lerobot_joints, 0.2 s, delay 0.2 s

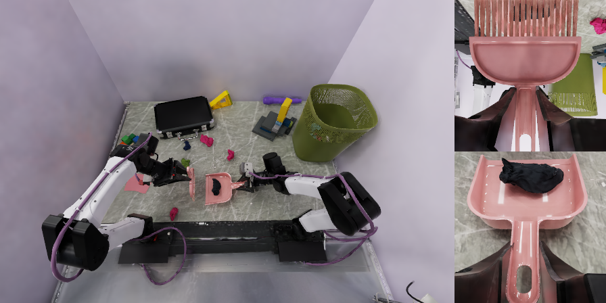R joints 28 82 22 16 -53 -39, 189 -65 53, 1 91 -41, 100 1 3, 26. L joints -11 67 52 -66 35 -107, 180 141 174, 2 -59 -81, 100 4 -1, 22. Camera -122 7 858, 52 -3 -86, -2 -100 2
{"right_j1.pos": 28.1, "right_j2.pos": 82.4, "right_j3.pos": 22.2, "right_j4.pos": 16.2, "right_j5.pos": -53.0, "right_j6.pos": -39.2, "right_grip.pos": 30, "left_j1.pos": -11.3, "left_j2.pos": 66.8, "left_j3.pos": 52.1, "left_j4.pos": -66.2, "left_j5.pos": 35.0, "left_j6.pos": -106.9, "left_grip.pos": 25}

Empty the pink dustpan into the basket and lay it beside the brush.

{"right_j1.pos": 28.1, "right_j2.pos": 82.4, "right_j3.pos": 22.2, "right_j4.pos": 16.2, "right_j5.pos": -53.0, "right_j6.pos": -39.2, "right_grip.pos": 0, "left_j1.pos": -10.9, "left_j2.pos": 66.9, "left_j3.pos": 52.4, "left_j4.pos": -65.8, "left_j5.pos": 35.2, "left_j6.pos": -106.3, "left_grip.pos": 0}
